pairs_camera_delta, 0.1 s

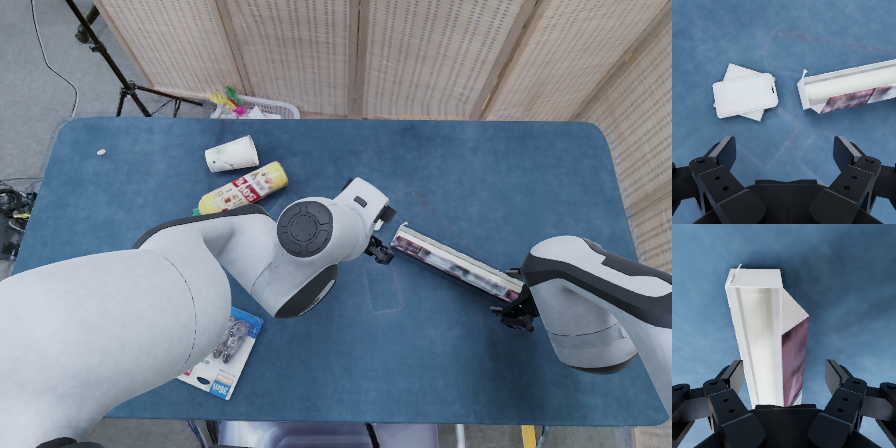R 337 136 818, -30 10 95, -47 85 -24, 72. L 57 23 802, 29 5 96, 76 59 -26, 85. Camera 877, 0 -37 -93

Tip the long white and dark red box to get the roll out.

R: position x=-12 y=-8 z=-12 rotation rx=+1.1 ry=-0.9 rz=-0.7 grip=-1 | L: position x=-38 y=-9 z=+1 rotation rx=+0.5 ry=+1.2 rz=+2.6
